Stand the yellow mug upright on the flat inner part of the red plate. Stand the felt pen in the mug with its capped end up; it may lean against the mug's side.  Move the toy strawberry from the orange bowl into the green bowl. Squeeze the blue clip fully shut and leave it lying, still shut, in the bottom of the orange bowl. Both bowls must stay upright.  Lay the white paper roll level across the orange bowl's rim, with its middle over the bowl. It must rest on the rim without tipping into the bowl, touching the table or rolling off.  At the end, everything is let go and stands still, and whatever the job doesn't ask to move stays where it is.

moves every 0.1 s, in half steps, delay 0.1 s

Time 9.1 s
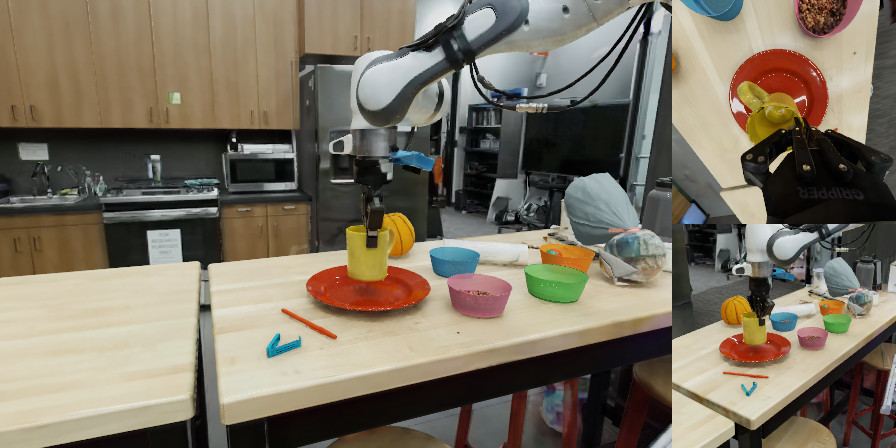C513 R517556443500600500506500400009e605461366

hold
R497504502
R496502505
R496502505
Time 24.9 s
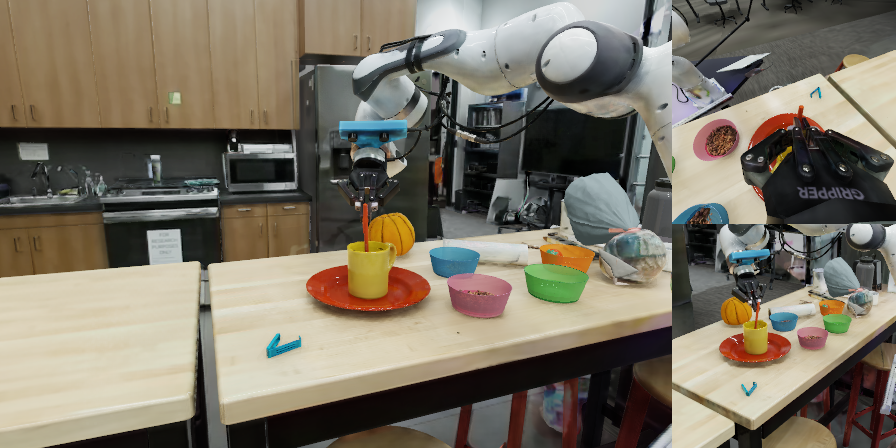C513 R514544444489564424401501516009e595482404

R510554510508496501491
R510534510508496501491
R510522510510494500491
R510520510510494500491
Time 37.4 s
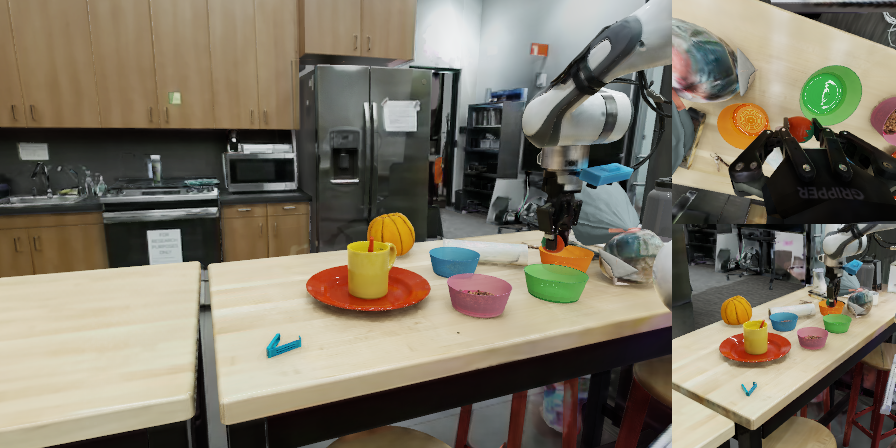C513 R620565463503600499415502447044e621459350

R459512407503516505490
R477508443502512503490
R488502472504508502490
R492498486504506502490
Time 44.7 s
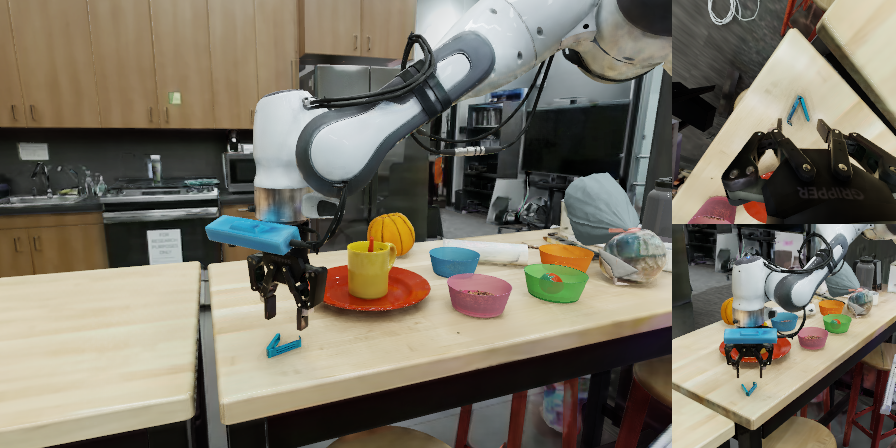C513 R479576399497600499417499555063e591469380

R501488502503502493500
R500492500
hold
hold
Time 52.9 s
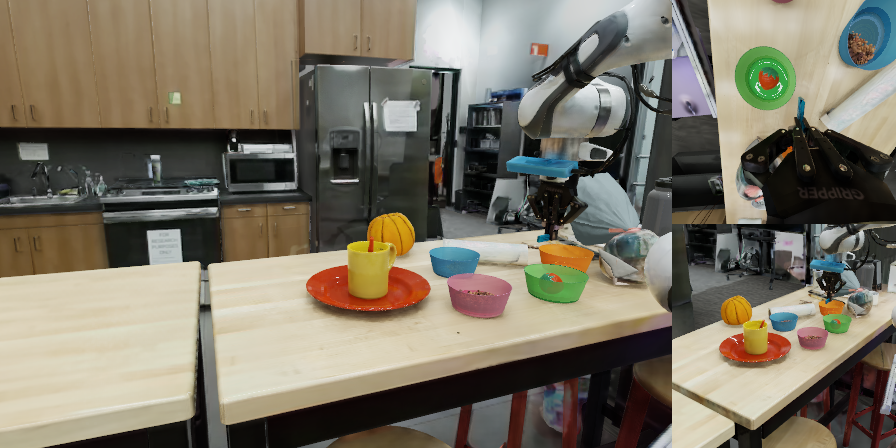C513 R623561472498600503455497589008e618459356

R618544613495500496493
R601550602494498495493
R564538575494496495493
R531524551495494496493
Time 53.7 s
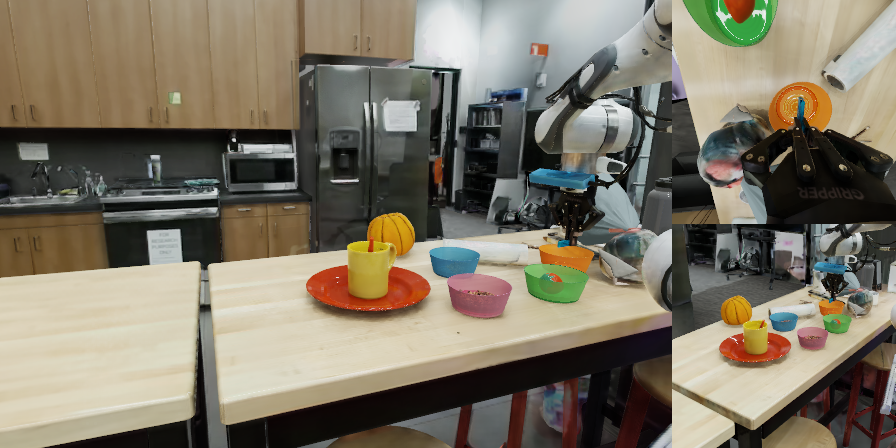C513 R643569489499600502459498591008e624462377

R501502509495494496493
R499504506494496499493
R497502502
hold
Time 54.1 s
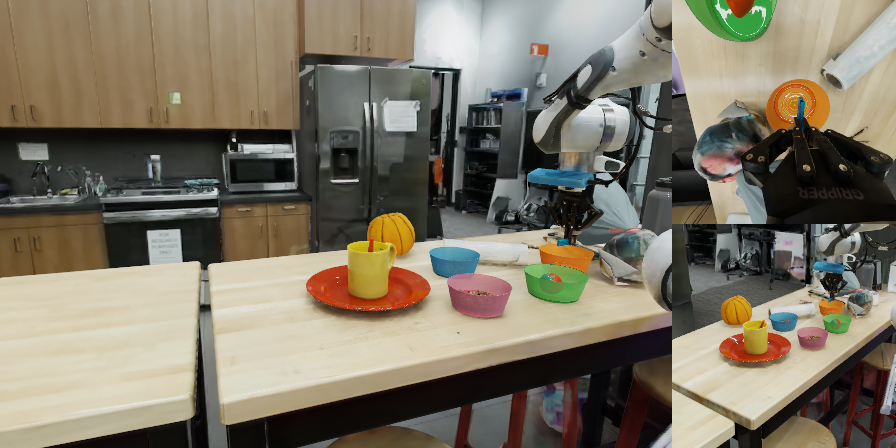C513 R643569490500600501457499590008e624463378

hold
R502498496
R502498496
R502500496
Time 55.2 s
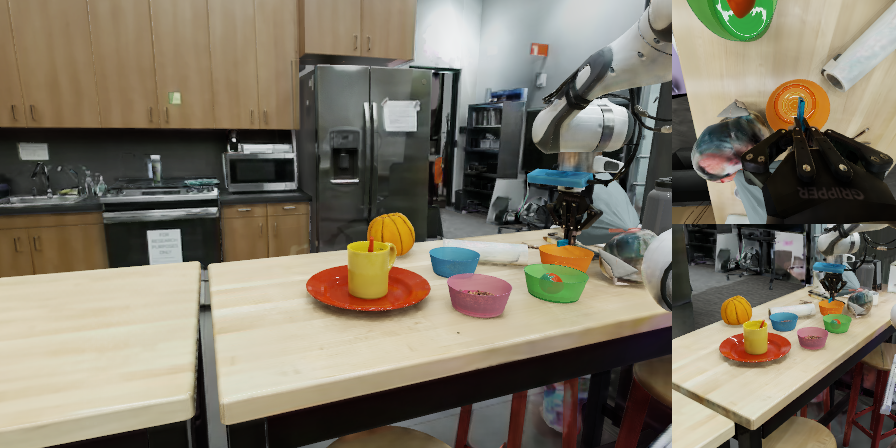C513 R643570490500600499457501590008e624463380

R499586506
R500576507
R499560508
R499536508
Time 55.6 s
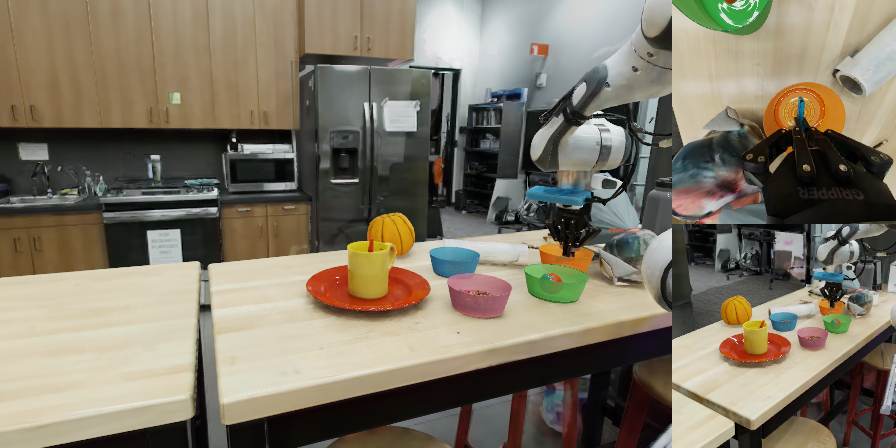C513 R643581490499600498457502590008e625465383

R499518508
R500508507
R500504507
R498504504
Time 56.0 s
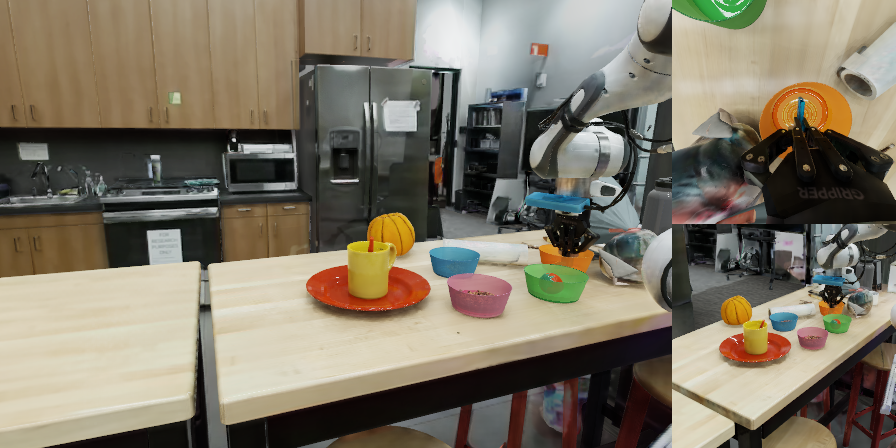C513 R643584490499600498457501590008e625465385

R498504501
hold
hold
hold
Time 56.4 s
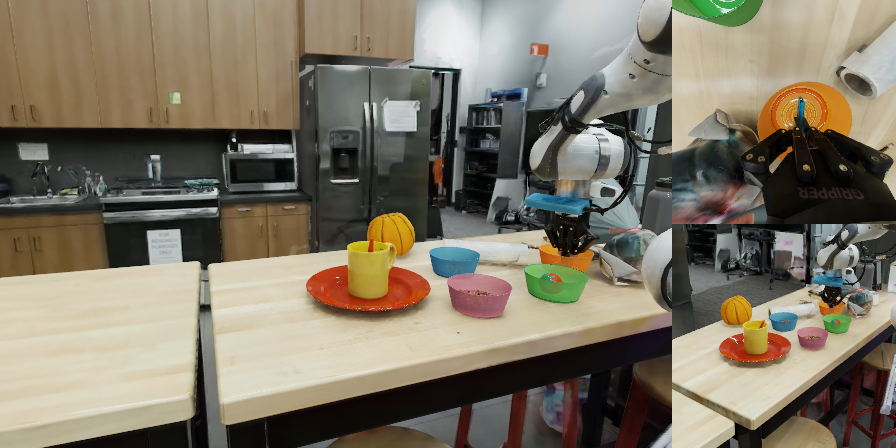C513 R643584491500600500457500590008e625465385

hold
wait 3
R502500499500500500540
R500500500500500500540
R500500500500500500540
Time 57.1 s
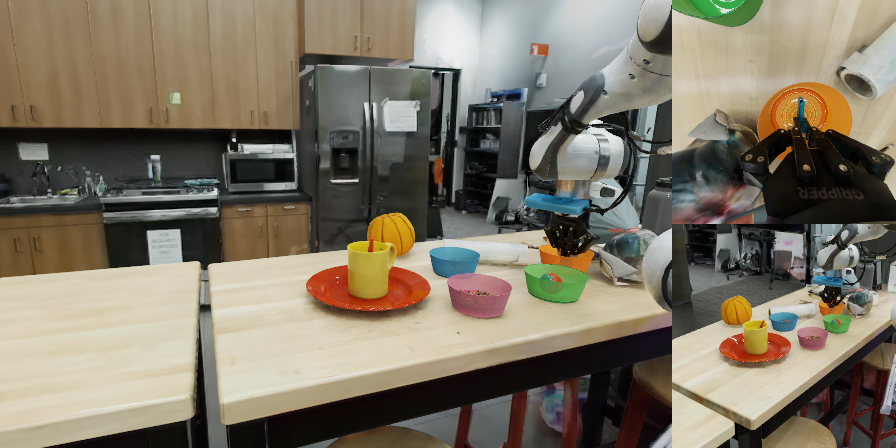C513 R643584491500600500457500590015e625465385

R500500500500500500537
R500500500500500500527
R500500500500500500518
R500500500500500500508
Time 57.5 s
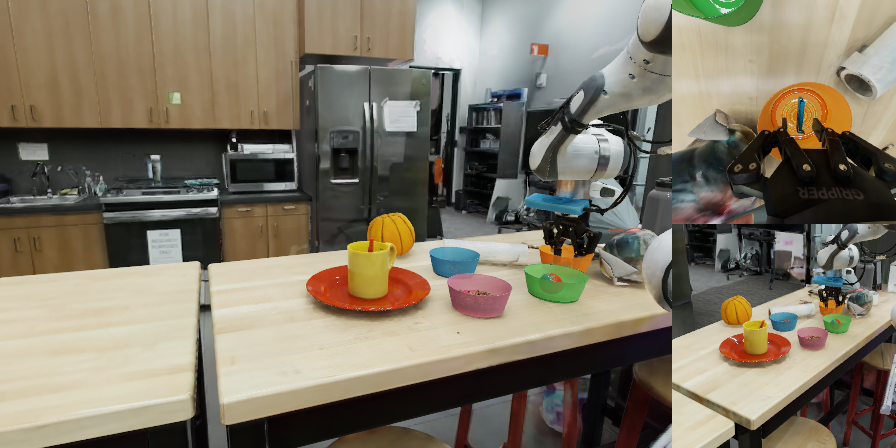C513 R643584491500600500457500590053e625465385

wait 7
R500470500
R500440500
R496414501
R492398499497504500500
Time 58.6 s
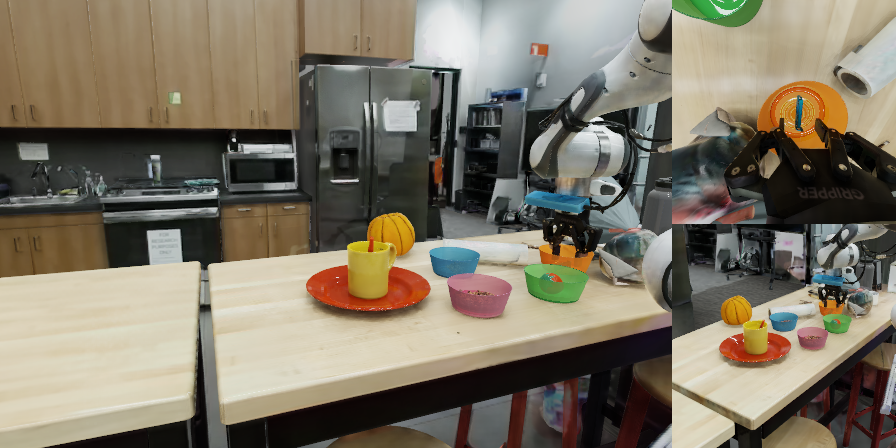C513 R643581491500600501457499590056e625465384

R465408505497514500500
R440426512497524500500
R402448524496542501500
R378462535496558501500
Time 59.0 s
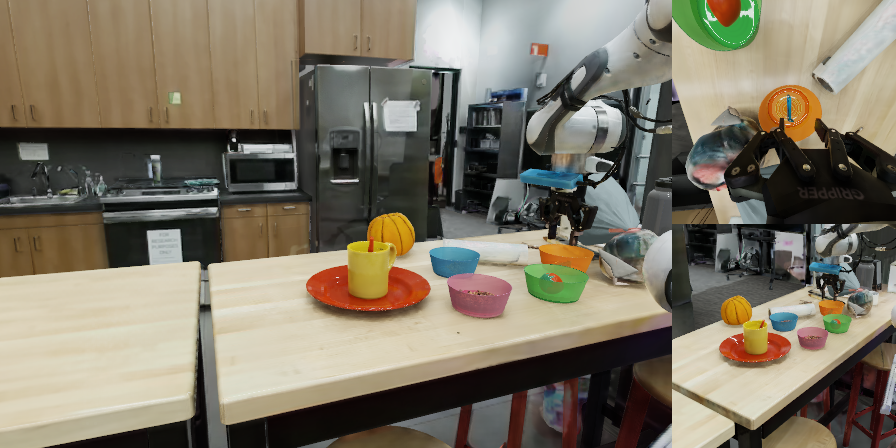C513 R638569493500600502463498593056e623463380

R359470543496570501500
R354476549494578499500
R357484554493576500500
R364492556493574500500
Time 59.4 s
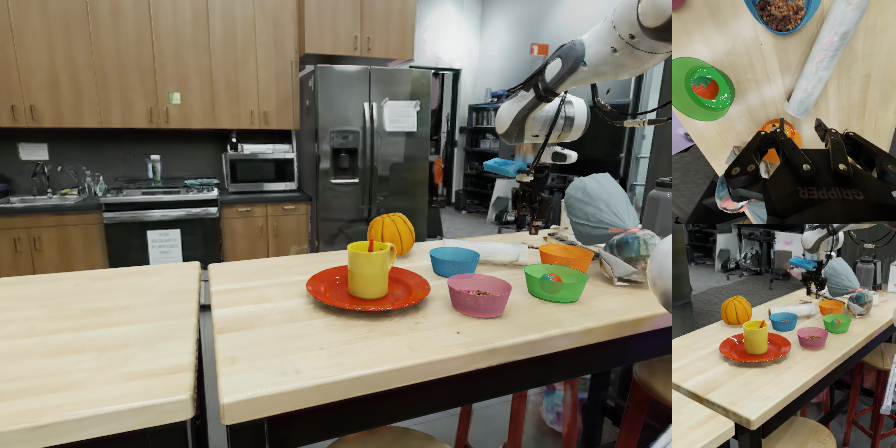C513 R617563498500600503496497600056e619464381

R387506552493558500500
R408516547494546499500
R446516535494528499500
R474512523494516499500
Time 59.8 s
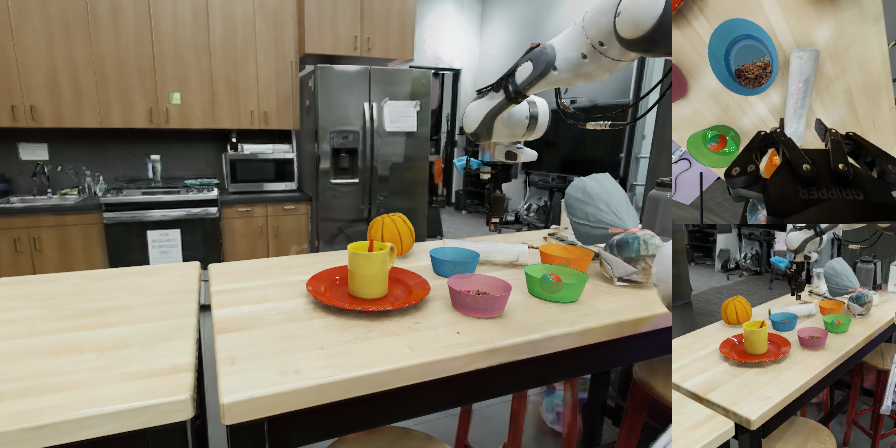C513 R599564504500600502524498597056e616466387

R493504515494510499500
R500498510494506499500
R500496507494504499500
R501496504494504499500
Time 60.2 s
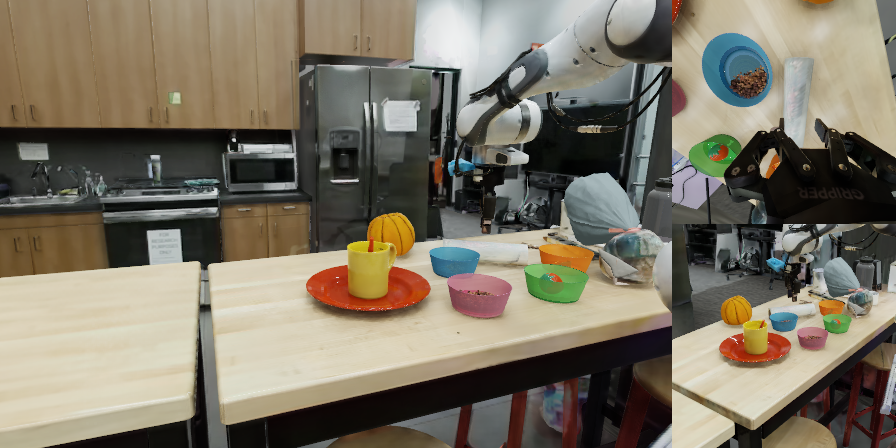C513 R597565506500600502528498596056e615468390

R501500504
R498502504
R500502503
hold
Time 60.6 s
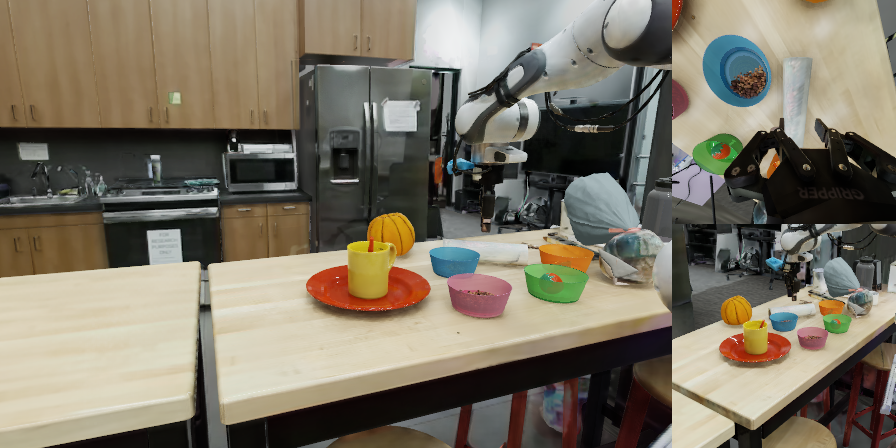C513 R597564506500600500530500595056e615468392

hold
hold
hold
hold
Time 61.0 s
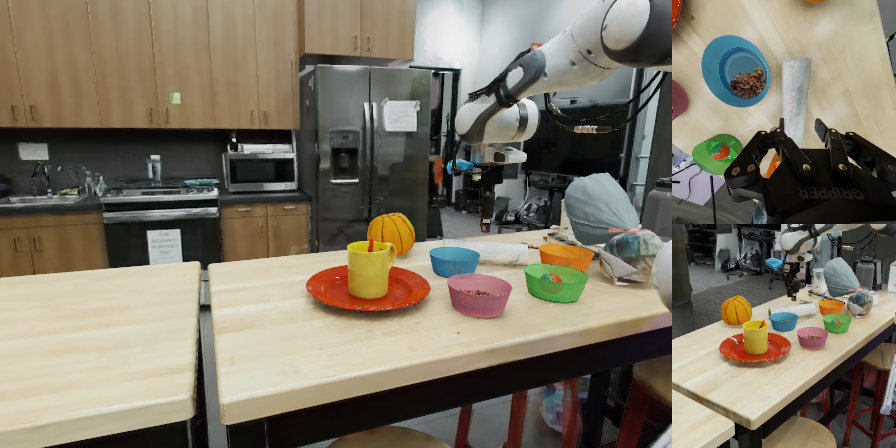C513 R597565507500600500530500595056e615469392

R499524498500496500522
R502548499500494500522
R502562499501494502519
R501568502503494500510
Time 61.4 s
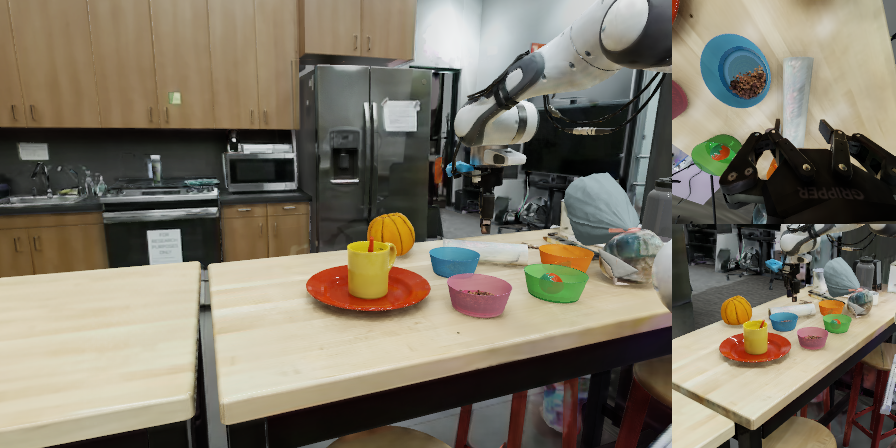C513 R597567506500600499530501595073e615469393

R501564502504494502500
R501558502504494502500
R501552502504496502500
R503550500506496501500
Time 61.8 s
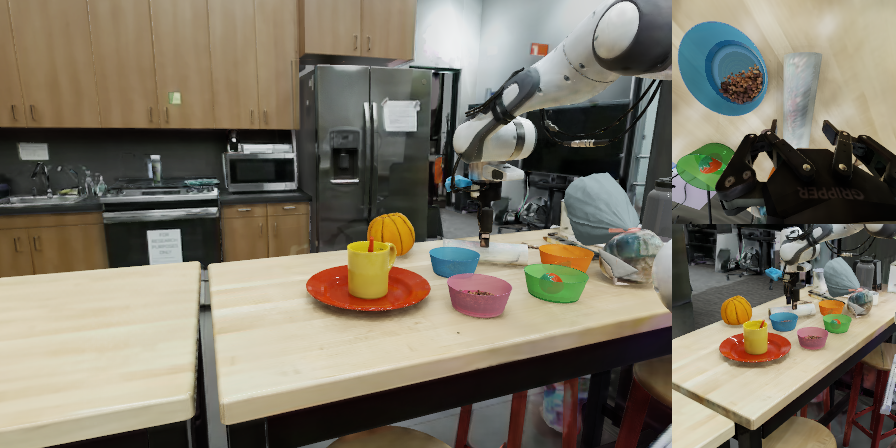C513 R596576506500600498529502596079e615471396

R503536500506496501500
R503524500506496501500
R503512500504496499500
R503506500504496499500
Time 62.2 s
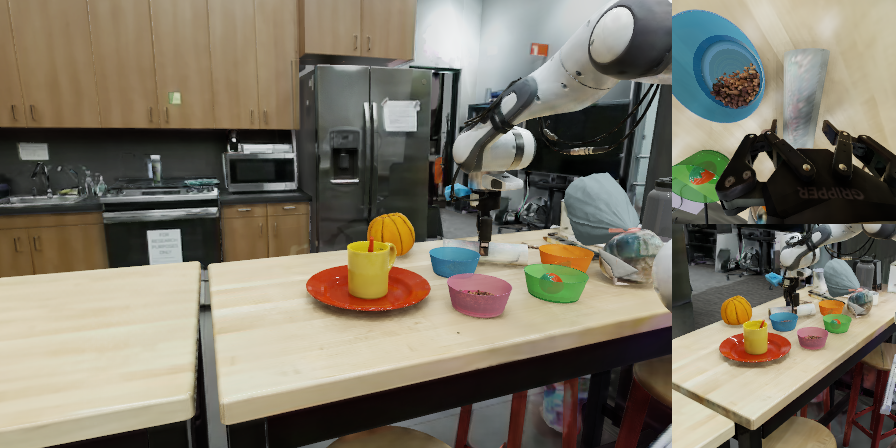C513 R596581506500600498529502596079e615472398

R503504500
R503504500
R502504499
R503502498
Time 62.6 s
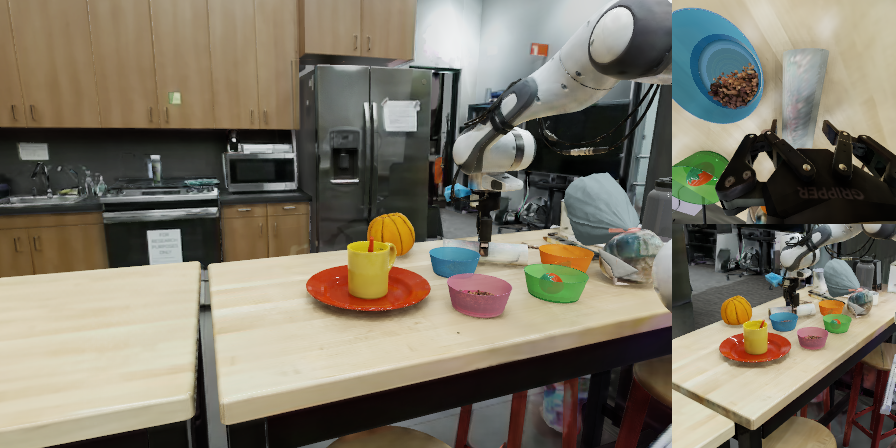C513 R596581507500600499529501596079e615472398

R505500497
R503496498
R502496496
R499494496
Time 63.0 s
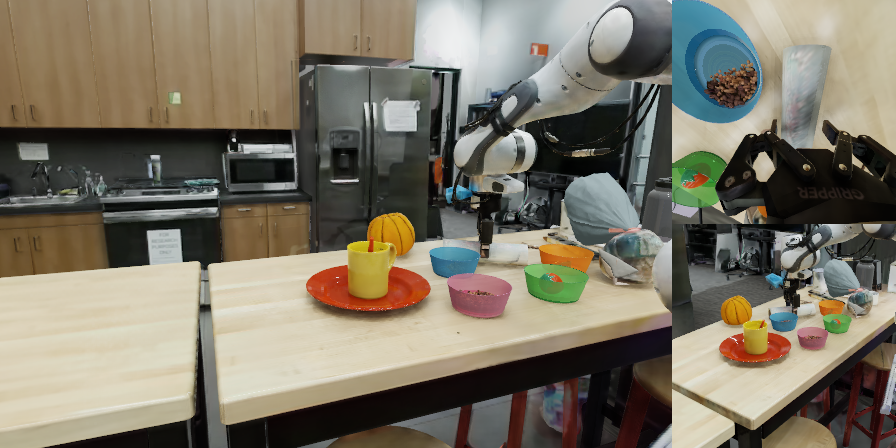C513 R597582507500600500528500596079e615472398

R498494497
R498496497
hold
hold
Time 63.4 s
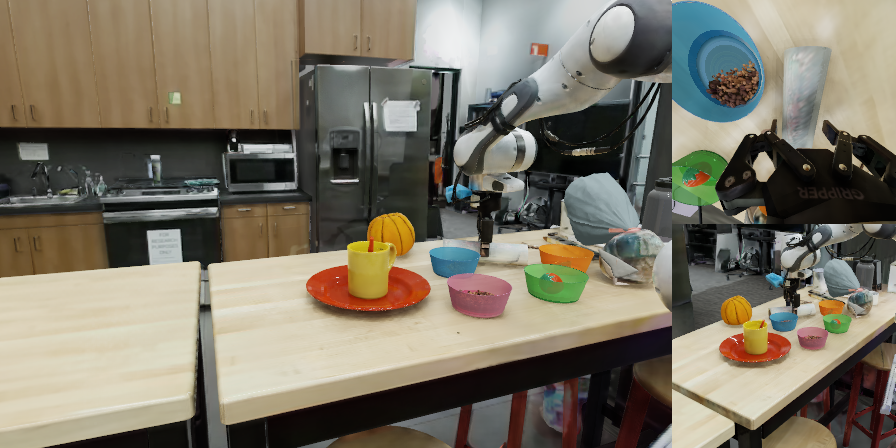C513 R597581507501600500527500596079e615472397

hold
hold
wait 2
R500500500500500503460
R500500500500500503460
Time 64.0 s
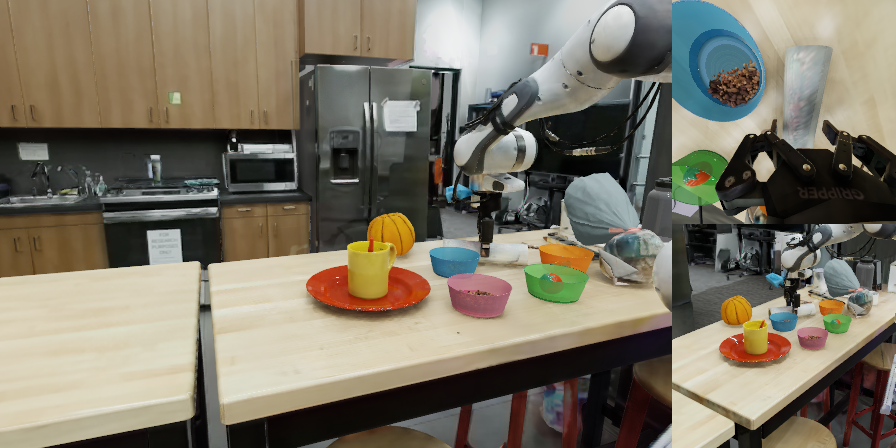C513 R597582506501600500527500596077e615471397

R498500501500500503460
R498500501500500503460
R498500501500500503460
R498502501498500501460
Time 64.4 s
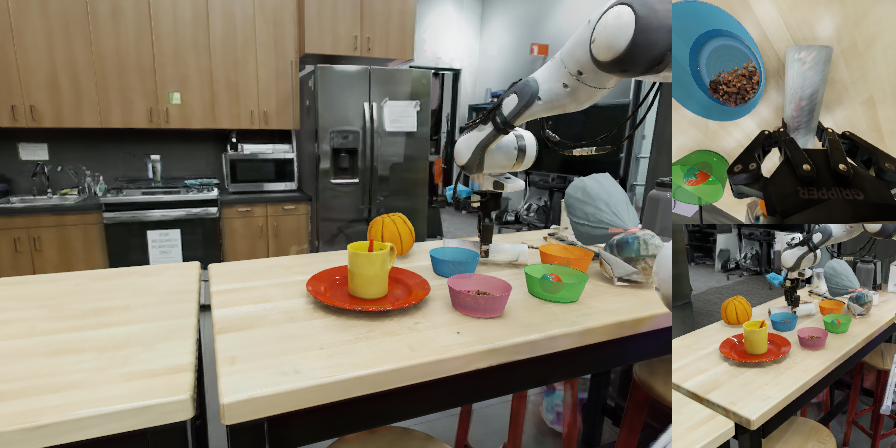C513 R597581506500600500527500596049e615471397

R500502500500500500460
R500502500500500500460
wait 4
R504466499500488500490
R508432497500474500490
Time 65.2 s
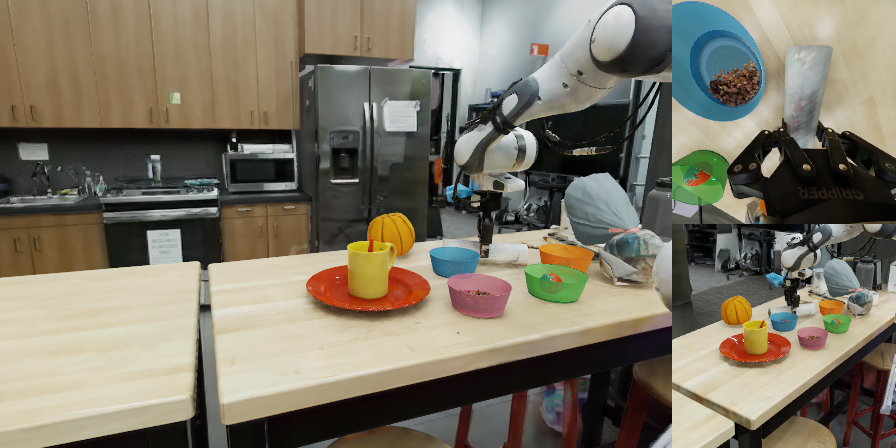C513 R597581506500600500527500596049e615471396

R531404488500450500490
R551386479498430501490
R572398467497414500490
R585416460497406500490
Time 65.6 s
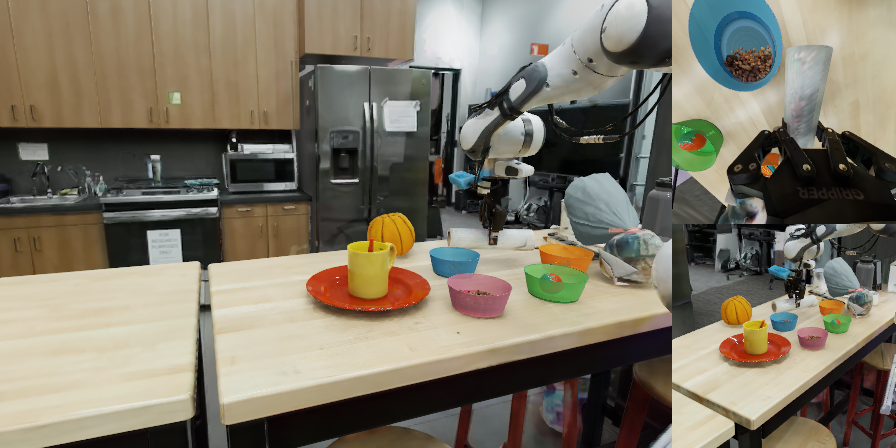C513 R602571506500600501501499600049e616468392

R588444455499402498490
R589464452499400498490
R590478447497400500490
R591484446497400500490
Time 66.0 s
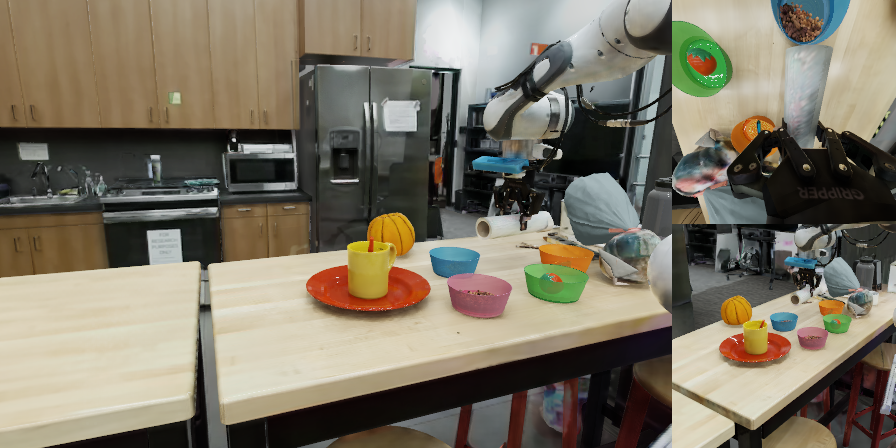C513 R616562502500600501452499588049e620465385

R602488443499400498490
R608492441499400498490
R603504445499414498490
R593516452500426500490
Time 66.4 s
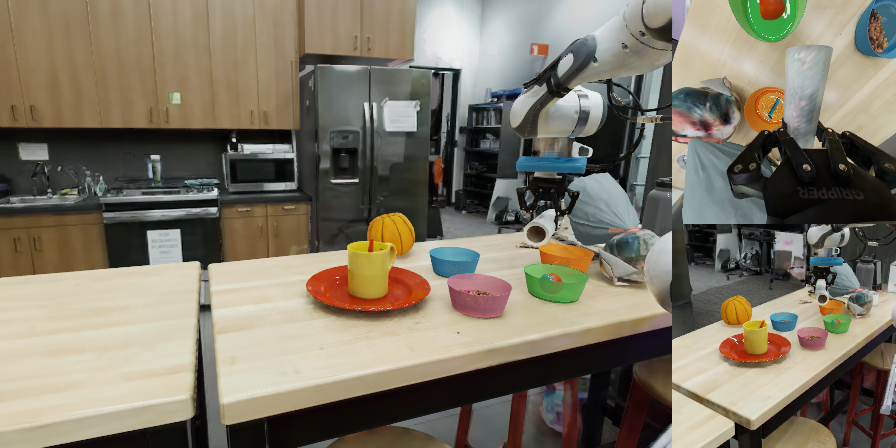C513 R632562495500600499415500553049e622463379

R557514467502452499490
R527506483502474499490
R505498494503488498490
R497492500503494498490
